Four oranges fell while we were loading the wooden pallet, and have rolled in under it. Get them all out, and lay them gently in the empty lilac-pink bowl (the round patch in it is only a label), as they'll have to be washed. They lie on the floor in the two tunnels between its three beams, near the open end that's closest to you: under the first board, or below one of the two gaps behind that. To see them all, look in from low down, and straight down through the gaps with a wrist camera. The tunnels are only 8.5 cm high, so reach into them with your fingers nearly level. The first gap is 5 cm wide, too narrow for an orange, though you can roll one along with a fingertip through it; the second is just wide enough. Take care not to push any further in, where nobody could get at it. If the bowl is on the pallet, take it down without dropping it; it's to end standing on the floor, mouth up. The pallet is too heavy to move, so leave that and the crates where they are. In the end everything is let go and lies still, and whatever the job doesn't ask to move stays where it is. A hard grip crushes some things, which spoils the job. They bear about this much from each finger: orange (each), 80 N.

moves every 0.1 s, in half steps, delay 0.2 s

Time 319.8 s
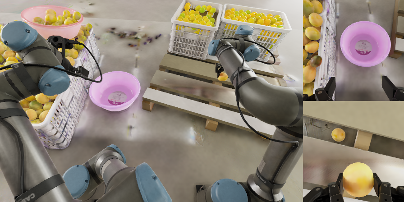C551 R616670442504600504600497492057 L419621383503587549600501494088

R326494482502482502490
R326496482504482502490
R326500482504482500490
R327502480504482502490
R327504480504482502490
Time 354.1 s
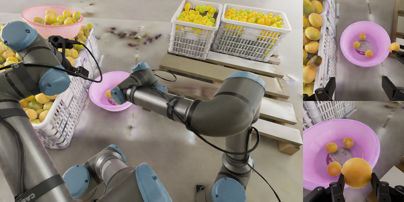C551 R477683420458567561584502555053 L419621383503587549600501494088

R423600579485488485490
R430604569483500486490
R445600551489506493490
R450586545496502496490
R465570531
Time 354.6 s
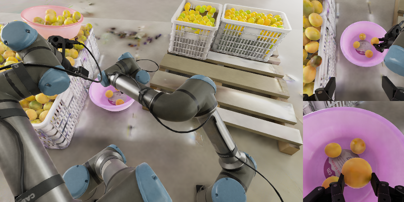C551 R457701440459578547576500565053 L419621383503587549600501494088

R470562527
R483548516
R487536513
R495516507500500500518
R498508502500500500518
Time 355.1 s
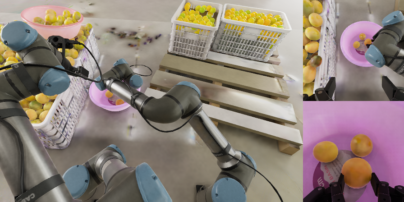C551 R450716446460579547576500565053 L419621383503587549600501494088

R500500500500500500518
R500500500500500500513
hold
hold
hold
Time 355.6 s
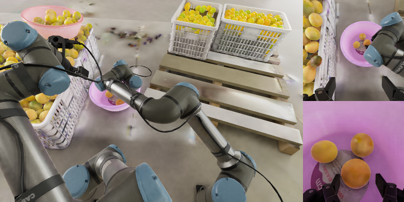C551 R449717446460579547576500565071 L419621383503587549600501494088

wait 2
R502490498
R506480495
R511452489
R514432483
R518418478500500500513
R518418478500500500513
R513436485500500500517
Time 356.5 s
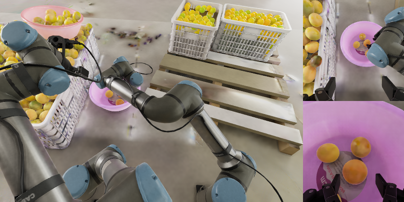C551 R452709444460579546576500565071 L419621383503587549600501494088

R509456489500500500505
R504480496
R500488498
hold
hold
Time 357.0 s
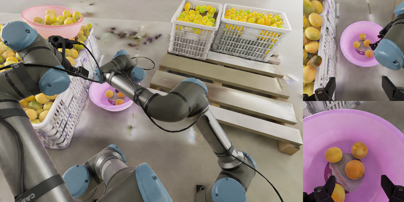C551 R454698441460579546576500565087 L419621383503587549600501494088

hold
hold
hold
hold
hold
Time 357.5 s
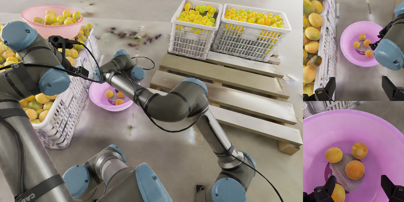C551 R454698441460579546576500565087 L419621383503587549600501494088

hold
hold
hold
hold
hold
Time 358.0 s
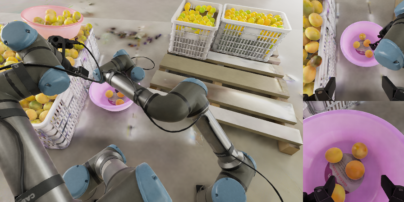C551 R454698441460579546576500565087 L419621383503587549600501494088

hold
hold
hold
hold
hold
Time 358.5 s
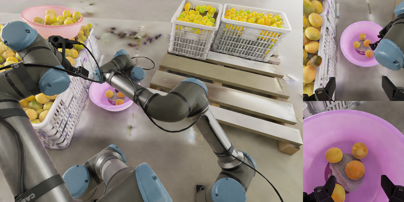C551 R454698441460579546576500565087 L419621383503587549600501494088

done
